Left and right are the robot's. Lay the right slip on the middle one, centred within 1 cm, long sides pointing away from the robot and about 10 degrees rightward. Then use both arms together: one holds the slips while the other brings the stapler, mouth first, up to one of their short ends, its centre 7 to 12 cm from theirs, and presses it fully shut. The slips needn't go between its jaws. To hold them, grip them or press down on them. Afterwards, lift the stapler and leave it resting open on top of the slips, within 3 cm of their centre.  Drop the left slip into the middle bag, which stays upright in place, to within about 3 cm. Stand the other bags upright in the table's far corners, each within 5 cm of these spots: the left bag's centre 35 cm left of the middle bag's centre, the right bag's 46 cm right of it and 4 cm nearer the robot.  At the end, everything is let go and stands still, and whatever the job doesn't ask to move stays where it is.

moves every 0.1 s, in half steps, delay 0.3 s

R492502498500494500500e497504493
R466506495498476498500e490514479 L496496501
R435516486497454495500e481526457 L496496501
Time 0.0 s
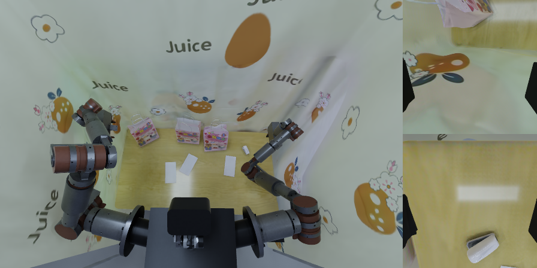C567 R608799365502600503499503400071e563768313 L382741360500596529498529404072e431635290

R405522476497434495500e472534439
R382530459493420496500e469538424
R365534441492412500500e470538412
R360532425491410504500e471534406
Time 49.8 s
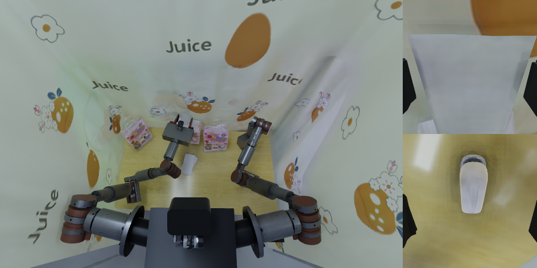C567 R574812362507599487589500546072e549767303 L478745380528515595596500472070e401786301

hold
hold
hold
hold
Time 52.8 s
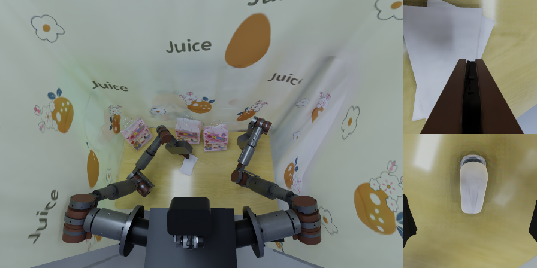C567 R574812362507599487589500546072e549767303 L478815344546585473586450489000e407781304

hold
hold
hold
R504520499500502500495
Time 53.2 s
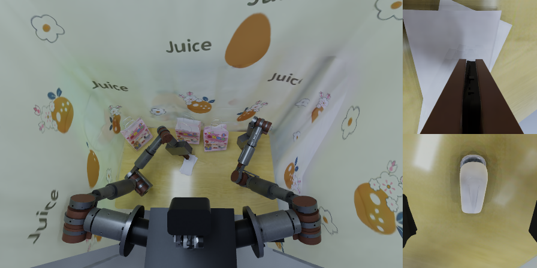C567 R574812362507599487589500546072e549767303 L478819345545585472586450489000e404782305

R507540495500504500495
R505538495498504500491e535534489
R503530497498502500491e545538491
R508526500500500500491
R502526498500500500491
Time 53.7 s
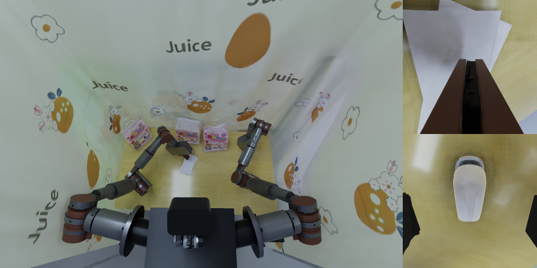C567 R575816362506599487590500545065e550769301 L478819345545585472586450489000e404782305

R500514498500500500491e522516494
R500504498500500500491e523514499
R502502500500500500491
R500500500500500500491
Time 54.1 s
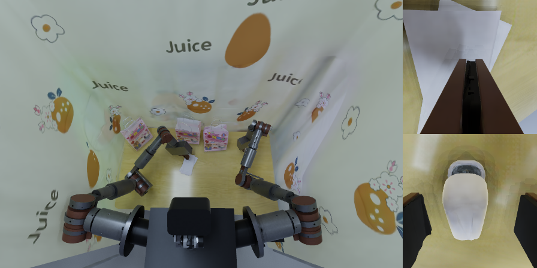C567 R575822362506599487590500544051e555774300 L478819345545585472586450489000e404782305

R500500500500500500491
R500500500500500500491
R500500500500500500491
R500500500500500500491
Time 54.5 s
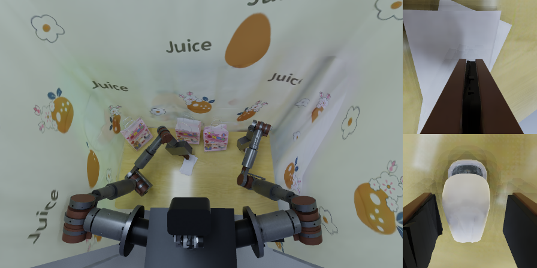C567 R576822362506599487590500544039e558775300 L478819345545585472586450489000e404782305

R500500500500500500491
R500500500500500500491
R500500500500500500491
R500500500500500500495
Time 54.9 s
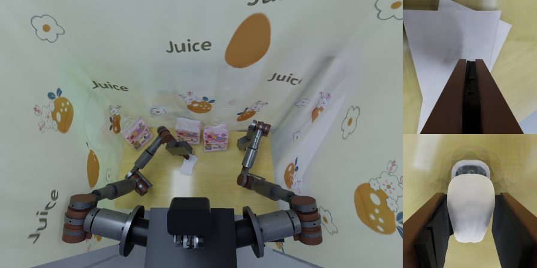C567 R576822362506599487590500544024e558775300 L478819345545585472586450489000e404782305

R500500500500500500495
R500500500500500500495
R500500500500500500506
hold
